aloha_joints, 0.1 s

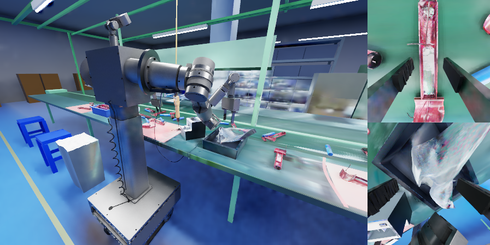R joints 144 -82 -55 -109 -65 143 -25, 419 -542 184, -7 -3 -100, -68 -73 7, 96. L joints 25 56 -21 -58 -53 75 -38, 723 446 39, 30 -1 -95, -4 -100 0, 50. Camera -570 -795 518, 78 52 -34, 55 -84 0
[0.431, 0.978, -0.361, -1.012, -0.926, 1.307, -0.662, 0.52, 2.511, -1.437, -0.957, -1.898, -1.134, 2.488, -0.444, 1.00]

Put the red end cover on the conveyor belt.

[0.414, 0.975, -0.366, -1.024, -0.931, 1.329, -0.664, 0.52, 2.511, -1.437, -0.957, -1.898, -1.134, 2.488, -0.444, 1.00]
